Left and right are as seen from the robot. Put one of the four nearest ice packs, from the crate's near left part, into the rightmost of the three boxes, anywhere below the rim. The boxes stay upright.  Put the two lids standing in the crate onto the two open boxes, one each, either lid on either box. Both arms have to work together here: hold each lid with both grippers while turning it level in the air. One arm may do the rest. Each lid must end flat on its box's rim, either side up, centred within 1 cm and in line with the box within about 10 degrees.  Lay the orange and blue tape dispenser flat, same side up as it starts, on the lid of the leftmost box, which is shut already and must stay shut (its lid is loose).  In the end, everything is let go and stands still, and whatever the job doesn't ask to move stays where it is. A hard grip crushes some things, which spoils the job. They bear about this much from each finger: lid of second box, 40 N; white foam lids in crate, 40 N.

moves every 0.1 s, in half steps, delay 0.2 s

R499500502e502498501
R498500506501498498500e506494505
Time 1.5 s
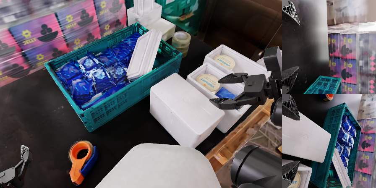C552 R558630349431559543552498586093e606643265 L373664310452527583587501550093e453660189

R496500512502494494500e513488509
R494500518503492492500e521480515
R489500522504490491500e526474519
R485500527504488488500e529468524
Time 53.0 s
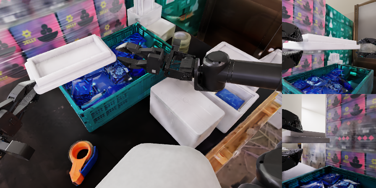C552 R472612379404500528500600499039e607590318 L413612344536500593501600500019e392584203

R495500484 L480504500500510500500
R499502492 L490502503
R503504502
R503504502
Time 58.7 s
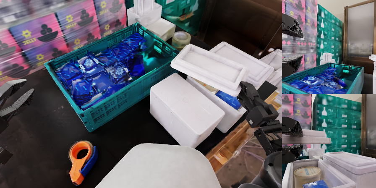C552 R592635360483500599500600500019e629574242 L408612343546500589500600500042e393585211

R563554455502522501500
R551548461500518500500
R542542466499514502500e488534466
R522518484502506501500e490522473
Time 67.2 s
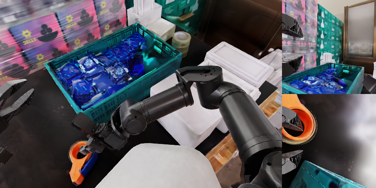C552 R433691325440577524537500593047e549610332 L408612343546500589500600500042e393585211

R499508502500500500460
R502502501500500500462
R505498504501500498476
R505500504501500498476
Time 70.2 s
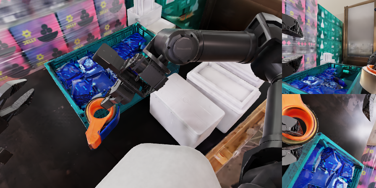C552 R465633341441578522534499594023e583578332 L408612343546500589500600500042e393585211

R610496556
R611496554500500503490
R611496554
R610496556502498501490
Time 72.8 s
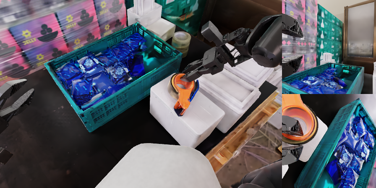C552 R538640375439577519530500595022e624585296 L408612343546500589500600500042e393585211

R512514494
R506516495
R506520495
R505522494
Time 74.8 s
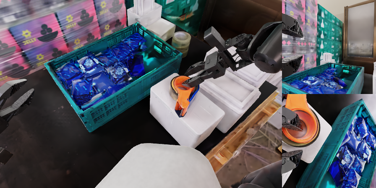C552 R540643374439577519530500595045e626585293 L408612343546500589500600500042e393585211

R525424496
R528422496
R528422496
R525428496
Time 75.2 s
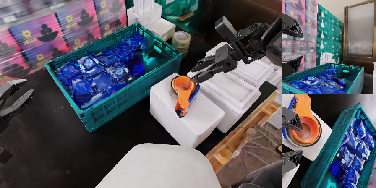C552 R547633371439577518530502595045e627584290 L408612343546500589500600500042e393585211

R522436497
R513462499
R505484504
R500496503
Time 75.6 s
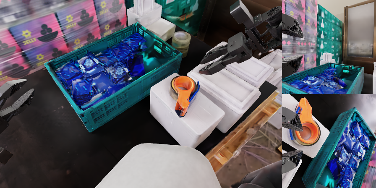C552 R551621370439577518530501595045e628582288 L408612343546500589500600500042e393585211

R499496502
R499496502
R499496502
R500496500
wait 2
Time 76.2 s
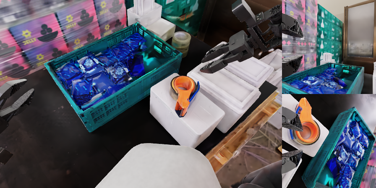C552 R552620370439577519530500595045e628582288 L408612343546500589500600500042e393585211

hold
hold
hold
hold
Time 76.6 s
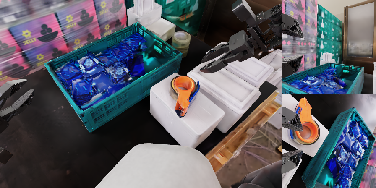C552 R552620370439577519530500595045e628582288 L408612343546500589500600500042e393585211

hold
hold
hold
hold
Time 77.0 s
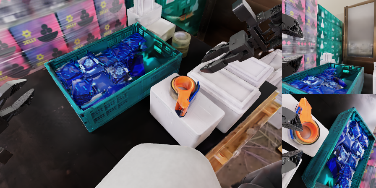C552 R552620370439577519530500595045e628582288 L408612343546500589500600500042e393585211

hold
hold
hold
hold
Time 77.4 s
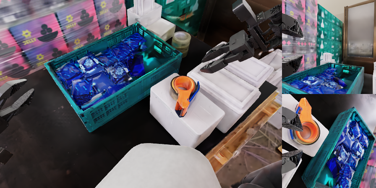C552 R552620370439577519530500595045e628582288 L408612343546500589500600500042e393585211

done
